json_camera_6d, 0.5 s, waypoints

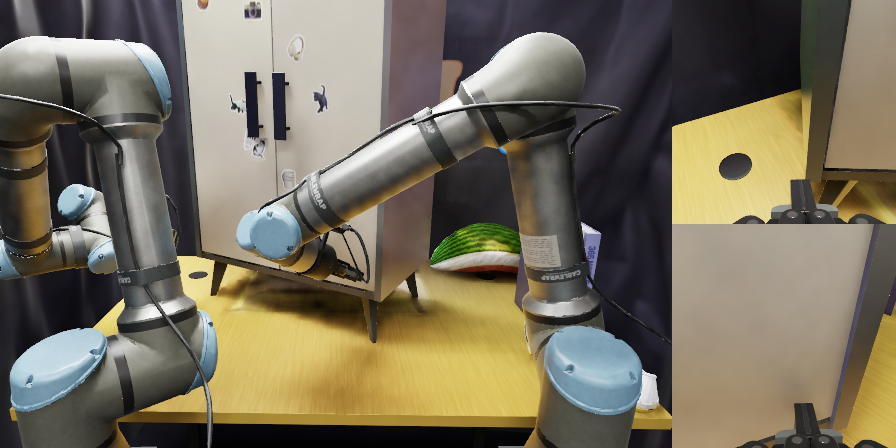R 48 114 1046, 64 31 70, 67 22 -71, 0. L -424 39 1250, 39 26 88, 89 13 -43, 1. Camera 582, 1 -96 -28
{"right": {"position": [0.048, 0.114, 1.046], "rotation": [0.373, -0.925, 0.072, 0.672, 0.216, -0.708], "gripper": 0.000}, "left": {"position": [-0.424, 0.039, 1.250], "rotation": [0.231, -0.956, 0.183, 0.891, 0.132, -0.435], "gripper": 0.001}}

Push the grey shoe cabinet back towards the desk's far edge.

{"right": {"position": [0.062, 0.108, 1.049], "rotation": [0.367, -0.927, 0.082, 0.691, 0.212, -0.691], "gripper": 0.000}, "left": {"position": [-0.424, 0.039, 1.250], "rotation": [0.231, -0.955, 0.185, 0.891, 0.131, -0.434], "gripper": 0.000}}
